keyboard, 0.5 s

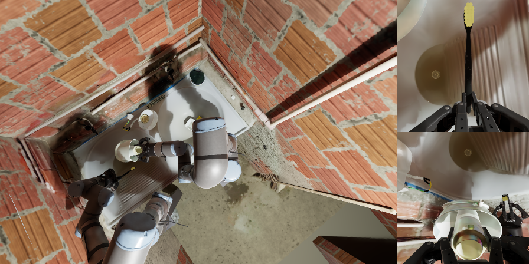R -376 984 70, -90 44 -1, 2 2 -100, 57. L -525 1114 -101, 17 98 7, 52 -3 -86, 14. Camera 1201, -1 98 18, 100 1 0

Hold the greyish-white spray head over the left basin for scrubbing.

R> r1 s1 j1 x40 L> x13
